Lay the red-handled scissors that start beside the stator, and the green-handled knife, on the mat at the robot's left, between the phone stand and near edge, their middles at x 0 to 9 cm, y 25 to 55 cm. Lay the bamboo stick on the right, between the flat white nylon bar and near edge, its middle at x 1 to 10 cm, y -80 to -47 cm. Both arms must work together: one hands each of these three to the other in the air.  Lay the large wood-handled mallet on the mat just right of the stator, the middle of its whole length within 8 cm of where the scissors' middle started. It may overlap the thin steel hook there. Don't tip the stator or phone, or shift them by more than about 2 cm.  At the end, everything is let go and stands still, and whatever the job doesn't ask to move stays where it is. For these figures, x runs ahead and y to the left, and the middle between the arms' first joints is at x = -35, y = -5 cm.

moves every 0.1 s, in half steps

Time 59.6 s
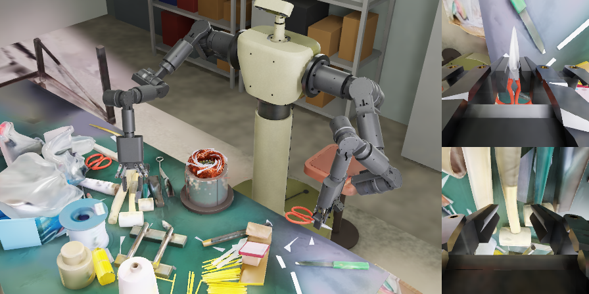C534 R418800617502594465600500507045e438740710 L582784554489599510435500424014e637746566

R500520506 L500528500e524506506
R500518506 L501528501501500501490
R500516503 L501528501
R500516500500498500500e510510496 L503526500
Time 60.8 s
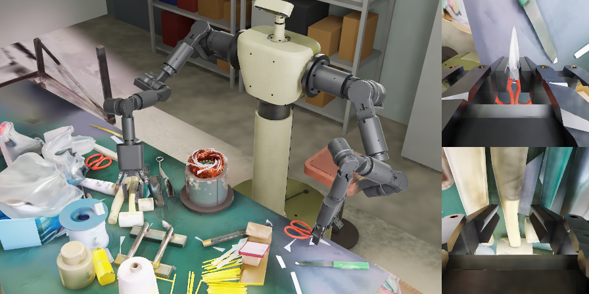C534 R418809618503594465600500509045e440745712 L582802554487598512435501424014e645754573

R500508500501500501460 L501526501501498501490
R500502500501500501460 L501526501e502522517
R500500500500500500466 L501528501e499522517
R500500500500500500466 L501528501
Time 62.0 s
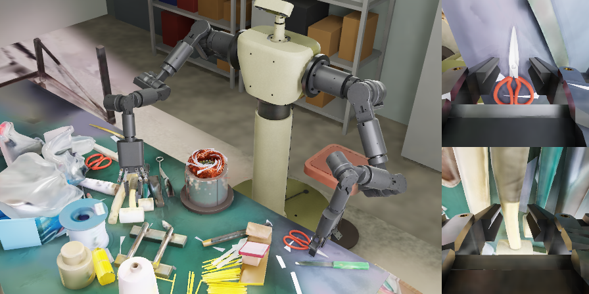C534 R418806619503594466600501509035e439743711 L582813554485598513436500423042e646760578

R500474503 L500490500
R500476503 L500482500e487500498
R500476506 L500476500e486498496
R500476506 L500474500
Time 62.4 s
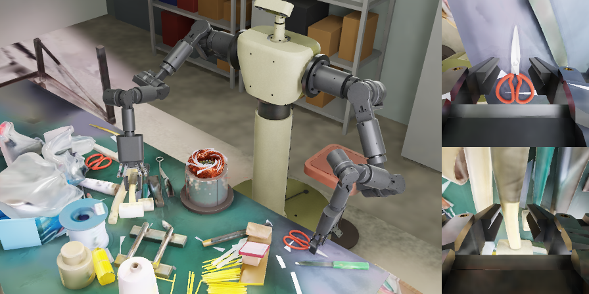C534 R418800620503594466600501510035e438742711 L583810554485598514436501423042e645760577

R500476506e506498495 L499474499
R500476506e507498493 L499476499
R500478506 L500474500
R501476504 L500474500
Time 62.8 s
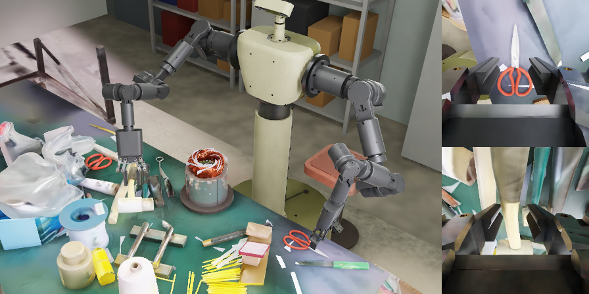C534 R417796622502594467600501509035e438742711 L582805554485598514436501423042e644758575

R501476504 L500476500
R500478506 L500476500
R499488501 L500486500
R499496499
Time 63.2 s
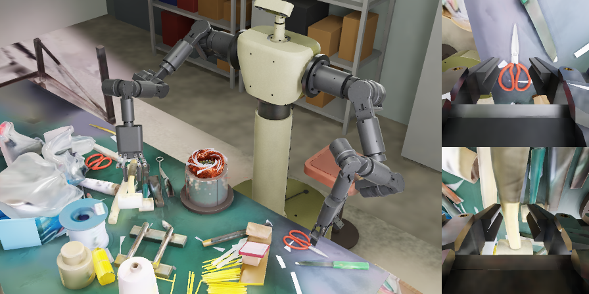C534 R418791622503594466600501509035e438740710 L582801554485598514436501424042e643756574

hold
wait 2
R504500504499500499490e498504504
R510502518497496494490e493520517
R519506536496492490490e487534530
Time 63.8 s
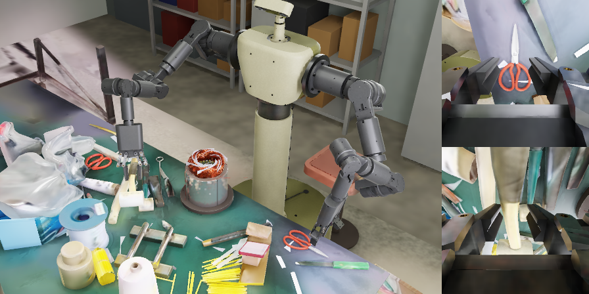C534 R419791624506593464599498511035e437743713 L582800554485598514436501423042e643756574

R527510557495490488490e485550546
R535512578495484488490e484562560
R543516599496480490490e485566573
R549520615499476493490e487564581
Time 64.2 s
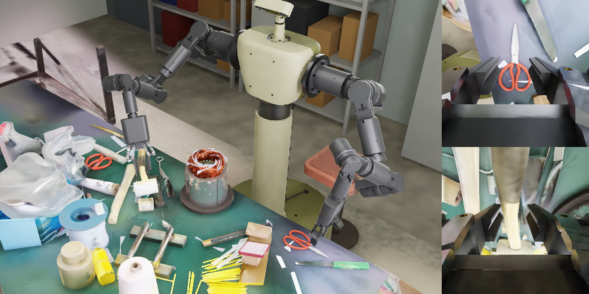C534 R427792642517591462597492525035e434755726 L582800554485598514436501423042e643756574

R555522628502472496490e490560584
R557522632501470499490e494554586
R555524628504470502490e497544581
R549526617508474503490e498534569
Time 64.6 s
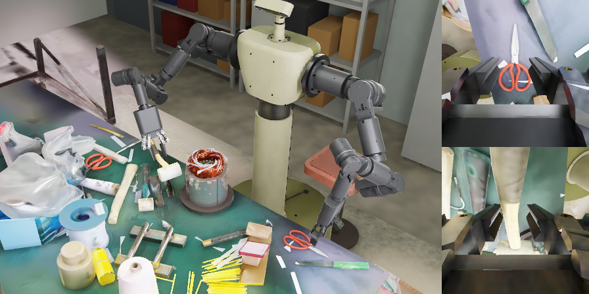C534 R438796666525591468590491543035e432765742 L582800554485598514436501423042e643756574

R538520593505480503490e500524554
R523512555504488502490e502514533
R509506522e499504511
hold
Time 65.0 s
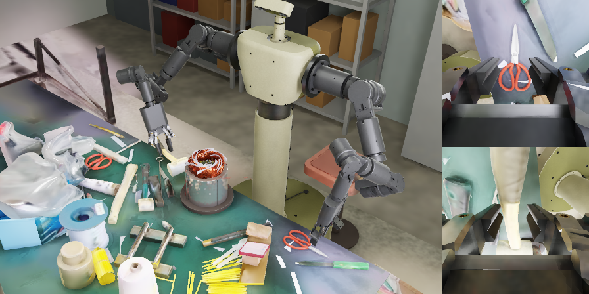C534 R444799679526593474585491552035e432768749 L582800554485598514436501423042e643756574

hold
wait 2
R507508499497494503490
R514516498496488504490
R517520498496486504490
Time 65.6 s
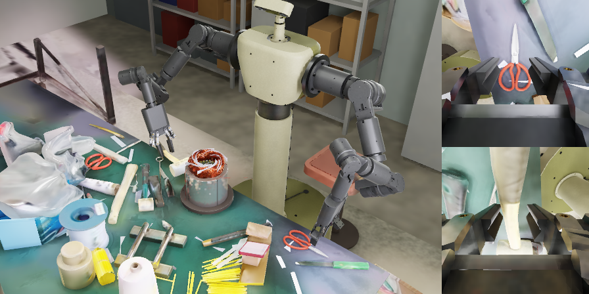C534 R445801678526593472582494557035e433769750 L582800554485598514436501423042e643756574

R517520498494486505490
R516522499494486505490
R516522499497486505490
R514522501498490504490e497502521
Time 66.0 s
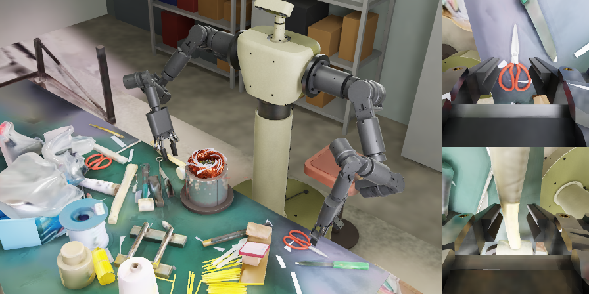C534 R449805678525593472577499564035e434771753 L582800554485598514436501423042e643756574

R508524500497494503490e496502525
R503524500
R501522501
R501518501
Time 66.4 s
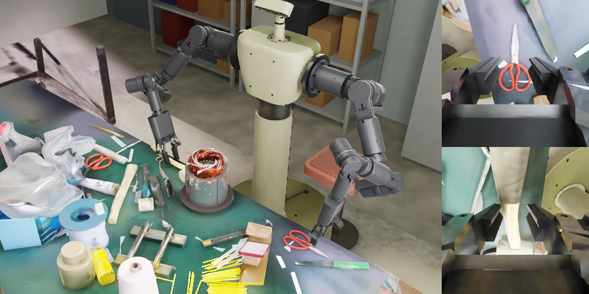C534 R450810678525593472574501567035e435772757 L582800554485598514436501423042e643756574

R500514500
R500506500500500500520
R499502501500500500519e494496505
R500502500500500500519e494496505
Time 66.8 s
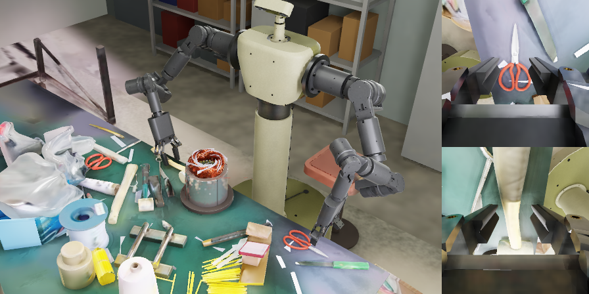C534 R450811678525593471574501567049e435772758 L582800554485598514436501423042e643756574

R500500500500500500508
hold
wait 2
R500490500
R500482500
